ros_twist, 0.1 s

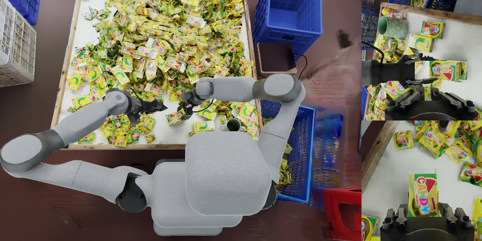R 398 55 61, -16 41 -90, 94 33 -1, 55. L 394 125 194, 21 -62 -75, -26 71 -66, 11. Camera 5 52 1214, 30 0 -95, -1 -100 0

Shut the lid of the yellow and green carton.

right_twist: {linear: {x: 0.003, y: -0.002, z: -0.001}, angular: {x: 0.00, y: 0.00, z: 0.00}}
right_gripper: {position: 0.015}
left_twist: {linear: {x: 0.000, y: 0.000, z: 0.000}, angular: {x: 0.00, y: 0.00, z: 0.00}}
left_gripper: {position: 0.011}
